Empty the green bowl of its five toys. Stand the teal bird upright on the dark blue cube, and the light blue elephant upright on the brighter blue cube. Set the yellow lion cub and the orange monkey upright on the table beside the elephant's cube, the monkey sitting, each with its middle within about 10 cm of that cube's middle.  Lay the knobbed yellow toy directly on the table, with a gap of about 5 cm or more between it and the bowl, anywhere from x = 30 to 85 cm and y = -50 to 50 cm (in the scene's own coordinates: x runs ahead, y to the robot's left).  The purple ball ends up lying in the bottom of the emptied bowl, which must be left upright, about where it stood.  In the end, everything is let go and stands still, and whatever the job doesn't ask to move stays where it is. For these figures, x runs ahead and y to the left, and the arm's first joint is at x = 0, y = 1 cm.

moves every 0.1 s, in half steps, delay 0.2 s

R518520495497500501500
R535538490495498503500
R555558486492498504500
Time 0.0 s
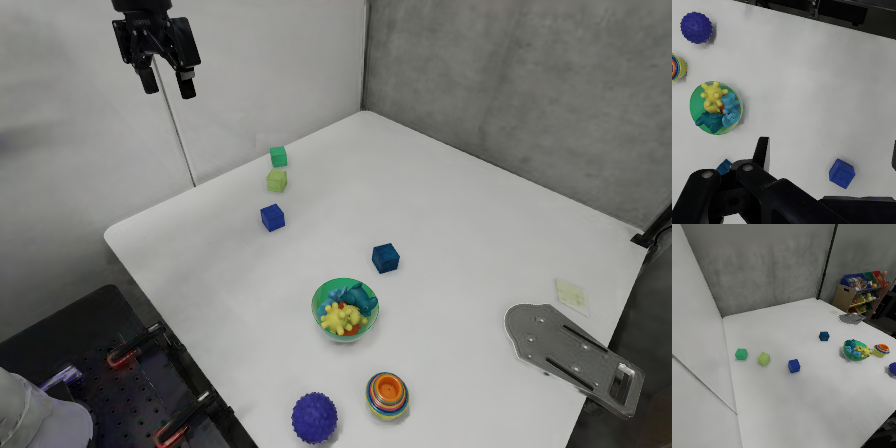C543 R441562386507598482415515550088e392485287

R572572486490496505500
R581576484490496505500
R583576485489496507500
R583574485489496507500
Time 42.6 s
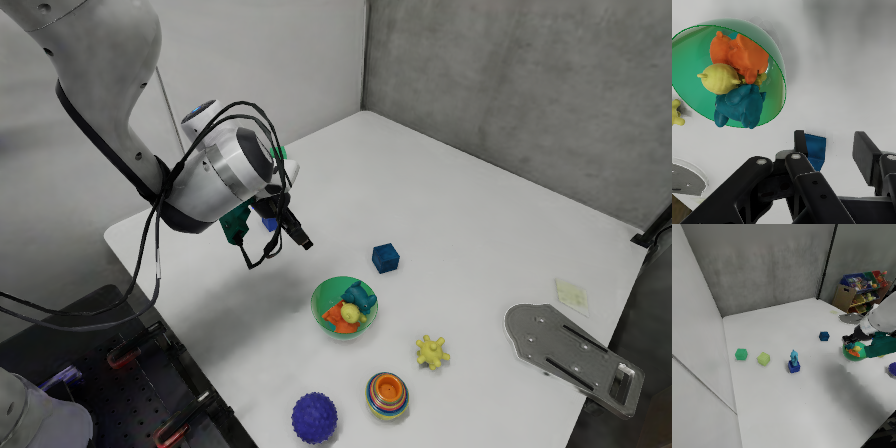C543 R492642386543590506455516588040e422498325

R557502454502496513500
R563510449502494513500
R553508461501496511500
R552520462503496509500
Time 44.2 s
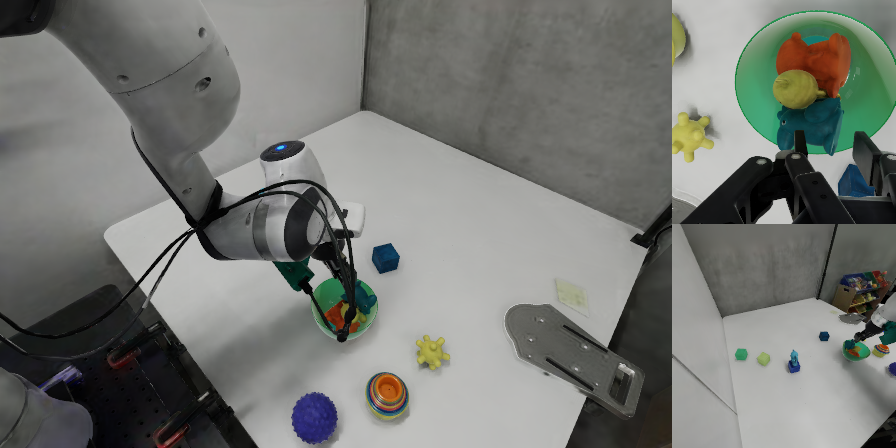C543 R512652367529596505446512583040e441504319

R523506506504504499500
R522502505504504499500
R522500505505504497500
R519498506505504497500
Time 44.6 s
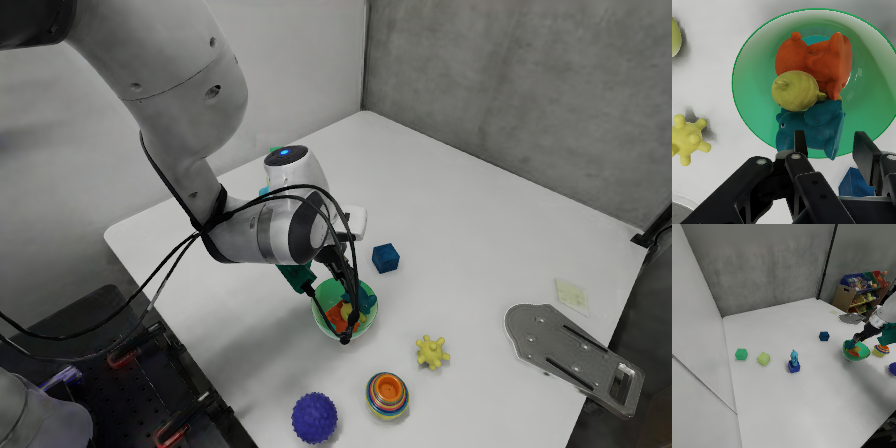C543 R513654368528596505446512583040e442506320

R515500505
R510502501
R506502500
hold
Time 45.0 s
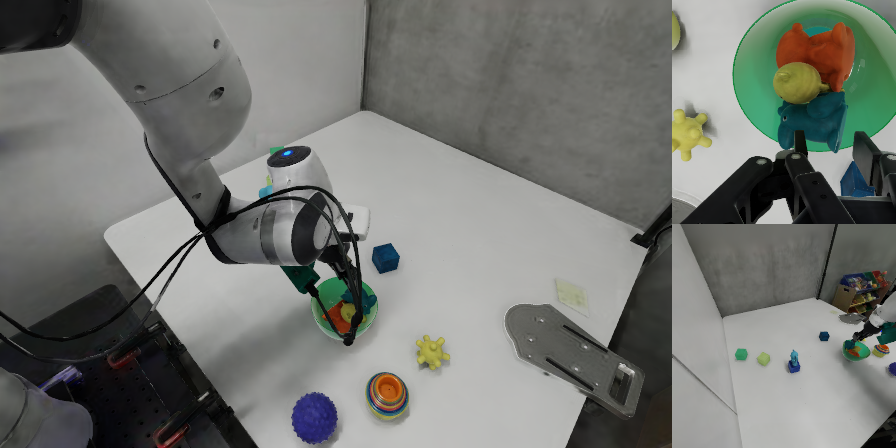C543 R515654368529595506446511584040e443506320

hold
hold
hold
hold
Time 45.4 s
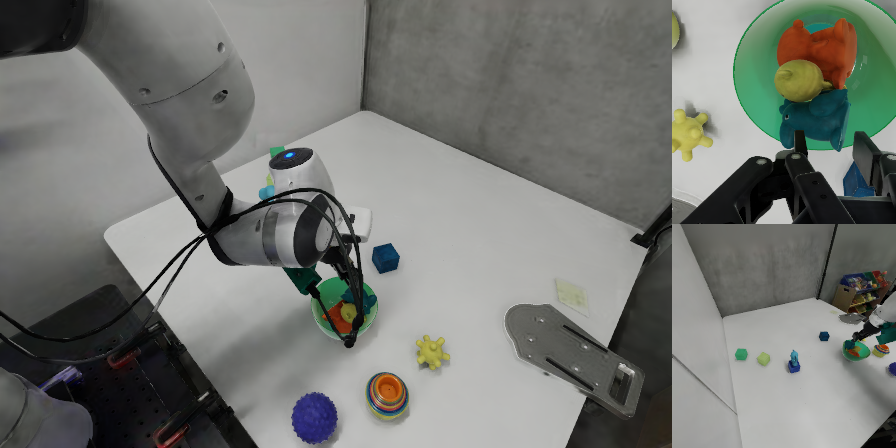C543 R515654368530595506447511584040e443507320

R497498501500498500538
R497498501500498500538
R497498501500498500535
R498498499499498502526
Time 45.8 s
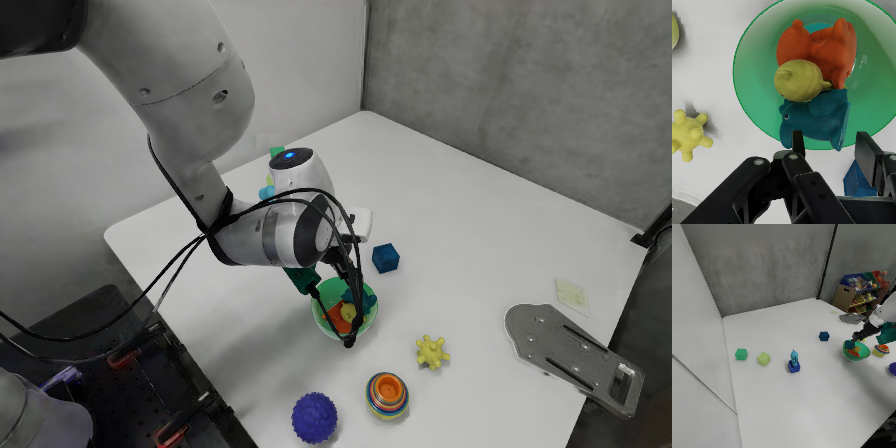C543 R515654368530595507447511584047e443507320

R498498499499498502517
R498498499499498502508
hold
hold
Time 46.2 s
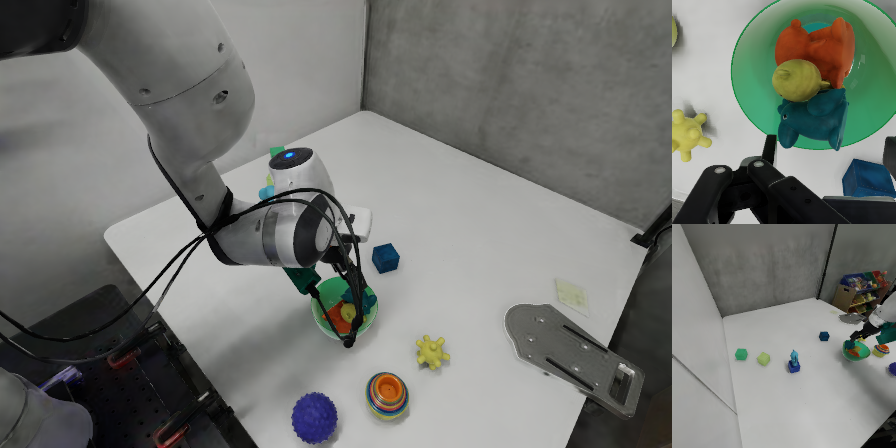C543 R515654369529595507447510584078e443507320

hold
hold
hold
hold
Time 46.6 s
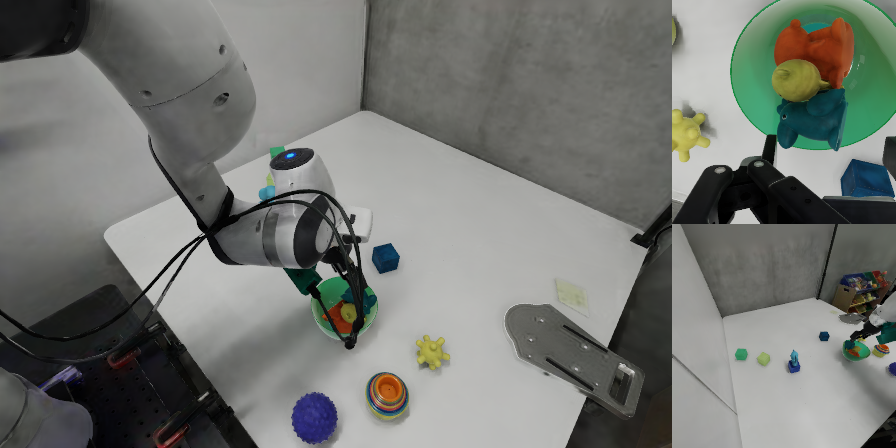C543 R515655369529595507447510584078e444507319

hold
R503518497496496499500
R509538497494488498500
R515560499494488498500
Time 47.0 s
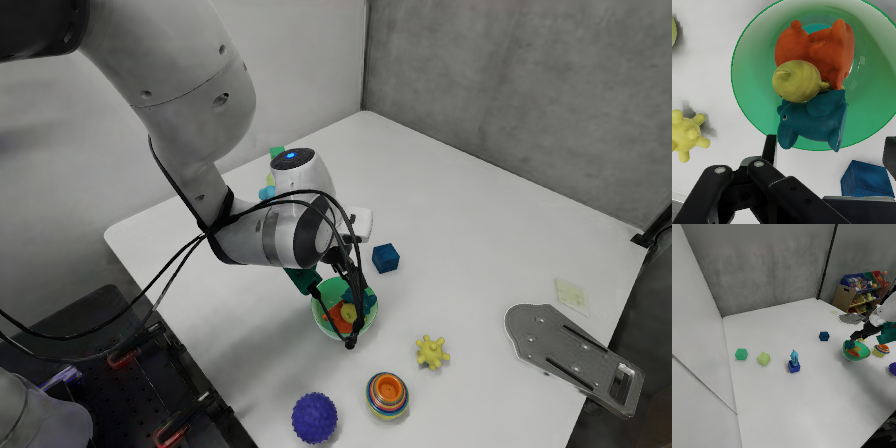C543 R515655368529596507446510584078e444507319

R521576501494488498500
R523576506497490497500
R523570512499490497500
R523562514501492496500
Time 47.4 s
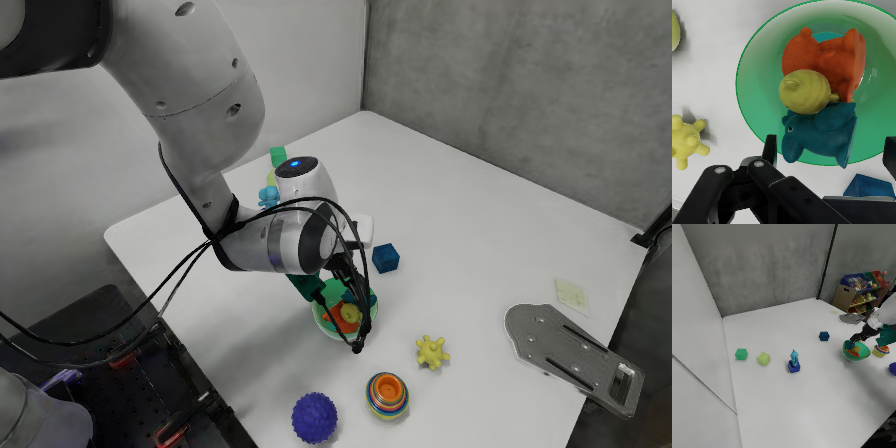C543 R516660367528596505443512582078e446510321

R518546514503494497500
R517540514503496497500
R513534513503496497500
R511532510503496497500
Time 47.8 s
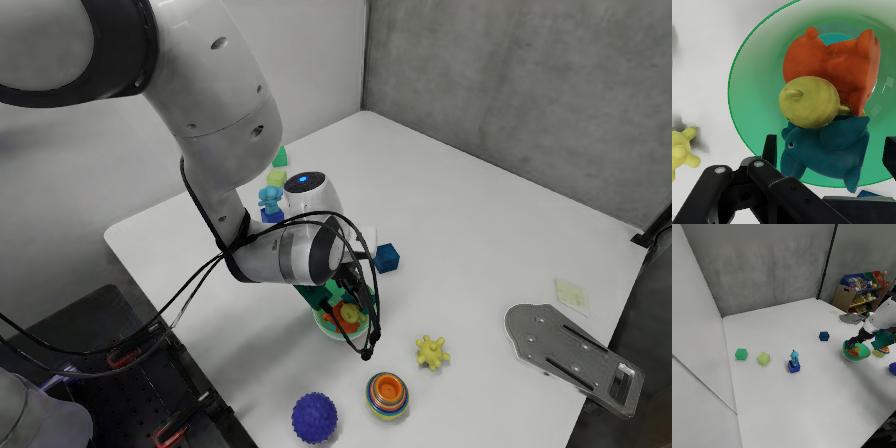C543 R518666367527596504442513580078e450515324

R511532510503496497500
R510534509503496497500
R510534509503496497500
R510530509503496497500
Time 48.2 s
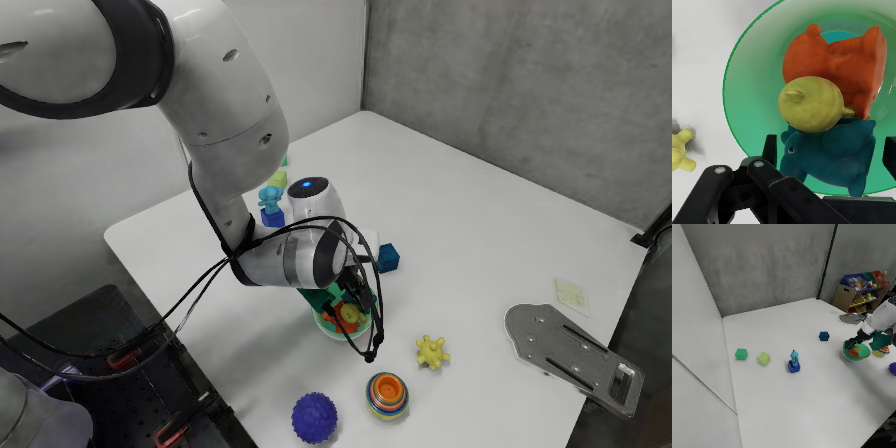C543 R519670367527596504442513580078e452518326

R508524509
R506520508
R504516508
R504514508
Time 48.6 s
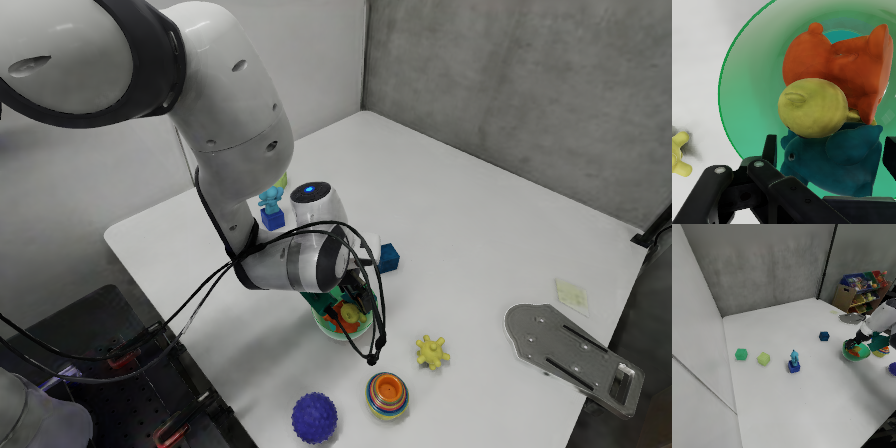C543 R520672368527596504442513580078e453520327

R502514507
R502512507e497516522
R500512506
R498510506
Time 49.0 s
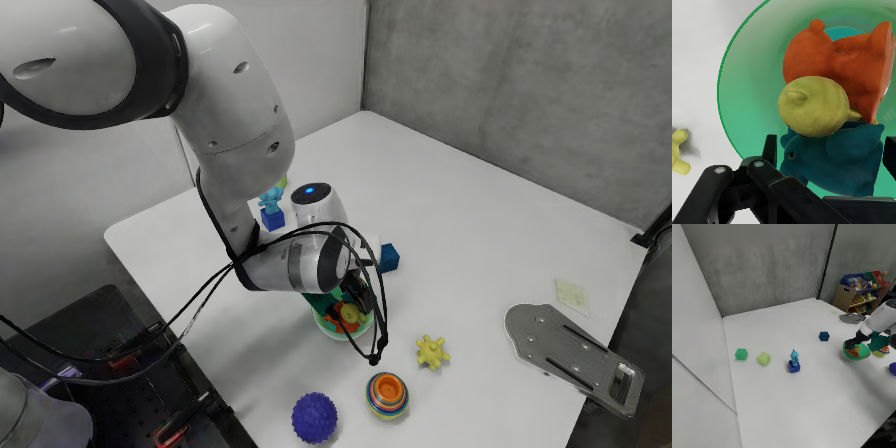C543 R521672368528596505441513579078e453521327

R499506504
hold
R504498499
R503496499
